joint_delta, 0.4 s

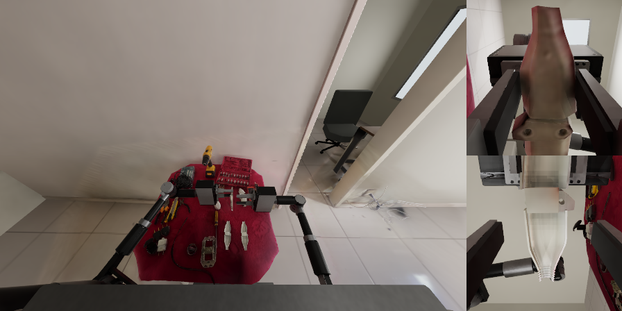R joints 109 -94 -87 -73 85 91 2, 493 -28 151, 1 100 0, 0 0 -100, 49. L joints -99 -89 114 -94 -90 66 -13, 530 15 152, 0 -100 0, 0 0 100, 29. Torso joints 555. Base. Camera 139 1 718, 77 0 -63, 0 -100 0

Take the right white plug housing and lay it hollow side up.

R504480485511485482496461 L500500500500499500499471 B500500500
